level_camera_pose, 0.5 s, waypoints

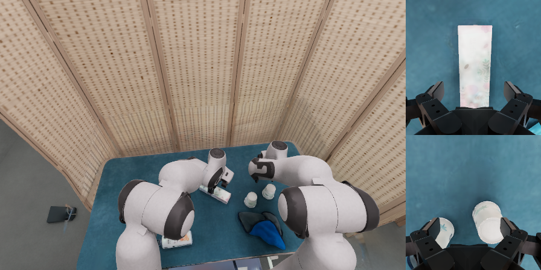R 328 1023 547, 0 100 -1, 100 0 6, 85. L 47 1045 528, 0 100 1, -51 1 -86, 85. Camera 1141, -2 75 66, 100 3 0
R582756387500600499600500506085 L512761382500600501449501414085

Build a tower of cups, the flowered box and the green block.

R593755380500600500600500507085
